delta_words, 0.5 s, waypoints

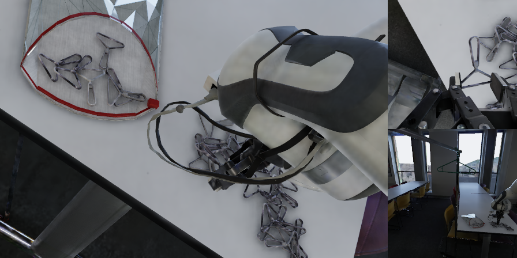R 382 612 340, 0 100 2, 76 -1 65, 44. Camera 696, 41 76 50, 88 -47 0

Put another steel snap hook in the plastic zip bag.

R left 190 down 17 away 74 tipaway 3 ccw 5 close 40
